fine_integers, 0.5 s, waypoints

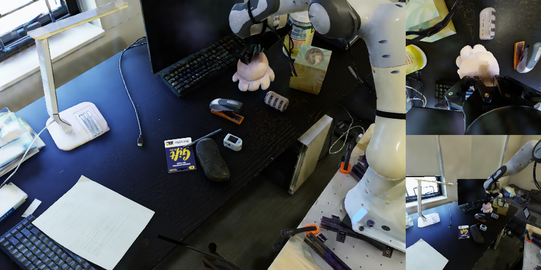R 584 -255 111, -2 1 -100, 5 100 1, 35. Camera 20 723 1135, 39 -47 -79, -78 -62 -1
58371,-25544,11074,-738,-31158,-181,3457

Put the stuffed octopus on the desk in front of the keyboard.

59490,-26128,8446,-627,-31373,11,7462
